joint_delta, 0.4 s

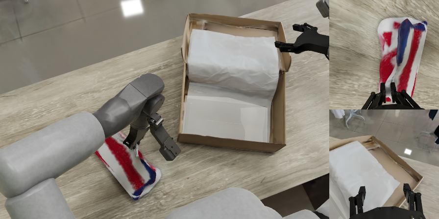R joints 3 45 33 -103 -1 59 72, 462 -429 219, 74 32 -59, 39 -92 -2, 72. L joints -112 7 130 -88 -31 4 -74, 354 75 67, -17 24 -95, -47 83 30, 10. Camera 125 65 1032, 30 -11 -95, -35 -94 0

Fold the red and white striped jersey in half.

L502499501500500501504490
